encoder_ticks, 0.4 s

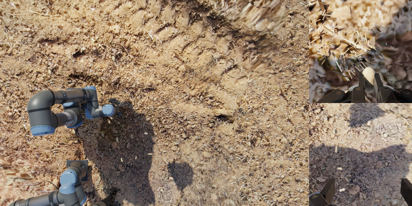R joints -72 -55 -112 -76 83 16, 379 -329 456, 47 3 -88, 1 -100 -2, 87. L joints -80 -84 -152 -35 84 -68, 289 167 38, -1 -11 -99, 97 -23 2, 15. Camera 562 250 1991, 2 0 -100, 100 0 2
1234,1423,776,1181,2991,2229,87,1133,1091,315,1647,3007,1279,15

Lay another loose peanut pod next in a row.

1234,1423,776,1181,2991,2229,87,1118,1148,386,1521,3007,1263,15
